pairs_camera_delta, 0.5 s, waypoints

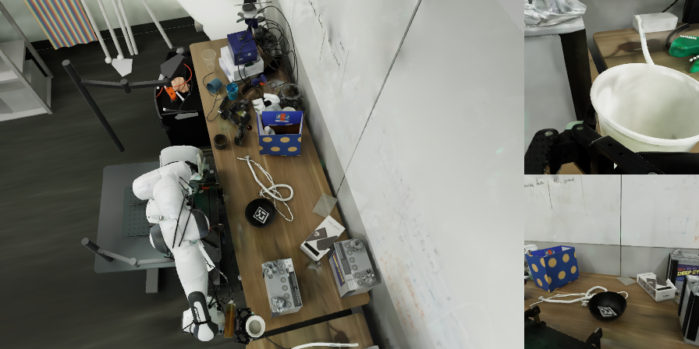R -17 689 1705, 93 20 32, -4 89 -45, 84. Camera 1980, 0 -46 -89

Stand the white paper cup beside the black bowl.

position x=-27 y=-96 z=+23 rotation rx=-0.5 ry=-7.6 rz=-15.1 grip=+1
